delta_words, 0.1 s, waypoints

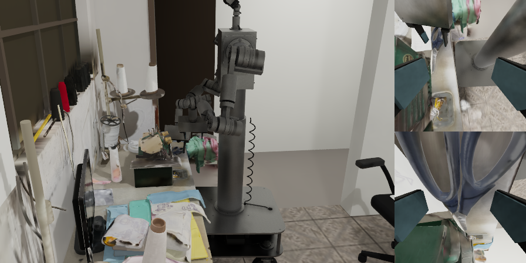R -124 820 1912, -6 94 -34, 98 0 -20, 82. L -20 667 1760, 1 82 58, 100 0 -2, 82. Base. Camera 841, 0 34 94, 100 0 0

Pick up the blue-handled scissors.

R tipnear 1 ccw 1 L right 1 tipaway 0 B500500500
